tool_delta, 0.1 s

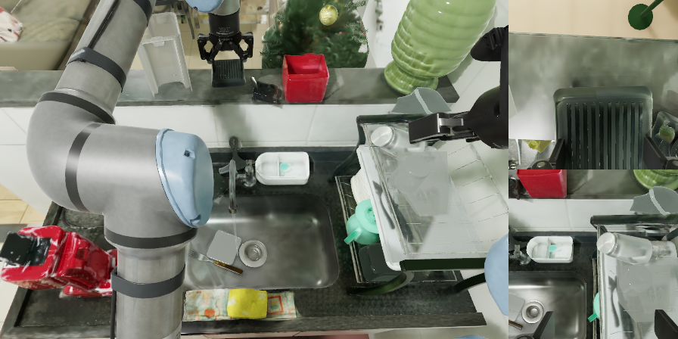R 301 354 299, 1 87 49, 100 -2 2, 88. L -67 519 679, 0 100 -1, 100 0 8, 72. Camera 901, 1 84 55, 100 -1 0

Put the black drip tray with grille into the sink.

L433519478499501500460
